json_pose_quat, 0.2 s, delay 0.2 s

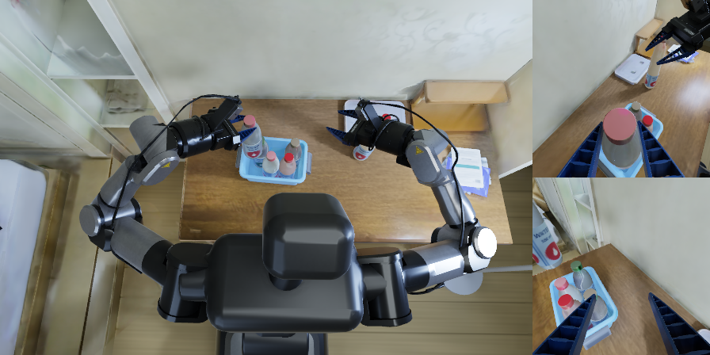R 463 -171 351, 51 72 -46, 82 -57 0, 63. L 403 92 443, 49 -71 -51, -82 -58 1, 38. Camera -12 35 1261, 30 1 -95, 1 -100 0
{"right": {"position": [0.463, -0.171, 0.351], "rotation": [0.238, -0.759, -0.395, -0.460], "gripper": 0.063}, "left": {"position": [0.403, 0.092, 0.443], "rotation": [0.232, 0.772, -0.397, 0.438], "gripper": 0.038}}

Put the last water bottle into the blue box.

{"right": {"position": [0.481, -0.282, 0.365], "rotation": [0.225, -0.766, -0.352, -0.489], "gripper": 0.070}, "left": {"position": [0.400, 0.089, 0.446], "rotation": [0.232, 0.769, -0.401, 0.442], "gripper": 0.000}}
